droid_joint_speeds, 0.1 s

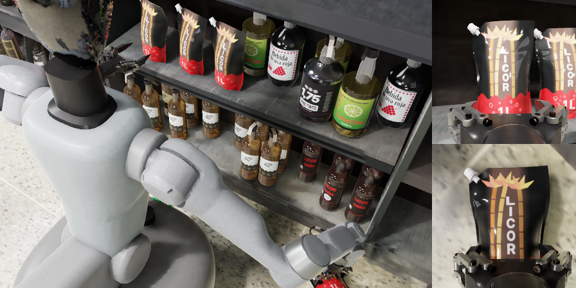R joints -44 37 -8 50 -1 -23 -49, 333 -567 30, 3 1 -100, 70 -71 1, 96. L joints 2 3 69 -126 -61 -34 -31, 501 294 575, 98 -21 4, -21 -98 -1, 96. Camera -429 -575 1427, 58 35 -73, 52 -86 0

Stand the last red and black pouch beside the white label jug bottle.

[0.02, 0.01, -0.01, -0.01, -0.04, -0.02, -0.03, 0.42, 0.00, 0.00, 0.00, 0.01, 0.00, -0.01, 0.00, 0.00]
